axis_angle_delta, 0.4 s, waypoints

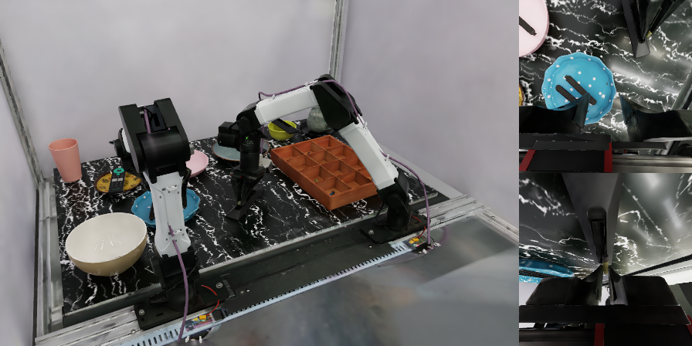R 266 45 42, -16 16 -97, -78 -63 2, 9. L 298 226 82, 25 -66 -70, -93 -37 2, 62. Camera -633 421 705, 78 -37 -51, -44 -90 0

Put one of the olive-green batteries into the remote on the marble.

right position: 0.3 0.6 0.6; rotation: 0.66 -0.69 -0.31 1.7; gripper: 0.0
left position: 0.0 0.0 0.0; gripper: 6.2
